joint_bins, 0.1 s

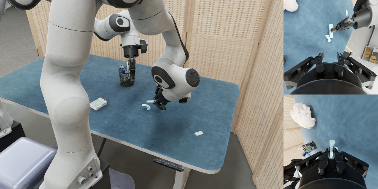R joints -34 17 8 -141 71 135 -83, 454 -346 58, 36 59 -72, -65 -40 -65, 10. L joints -22 38 -15 -89 -25 111 -11, 467 -210 144, -47 -32 -82, -69 -44 57, 50. Camera -378 -704 691, 74 39 -55, 46 -89 0

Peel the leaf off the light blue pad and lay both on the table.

133 123 129 125 127 133 139 0 129 121 129 120 130 130 131 149
